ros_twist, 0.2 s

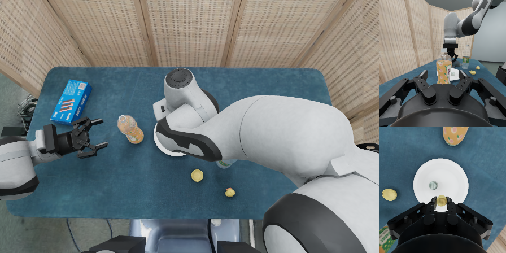R 526 12 74, -1 0 -100, 94 33 -1, 26. L 462 289 143, 38 -92 -4, -93 -38 1, 85. Camera 228 -27 844, 36 1 -93, 4 -100 1

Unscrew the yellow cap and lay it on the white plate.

right_twist: {linear: {x: 0.001, y: -0.006, z: -0.033}, angular: {x: 0.00, y: 0.00, z: 0.00}}
right_gripper: {position: 0.000}
left_twist: {linear: {x: 0.000, y: 0.000, z: 0.000}, angular: {x: 0.00, y: 0.00, z: 0.00}}
left_gripper: {position: 0.085}
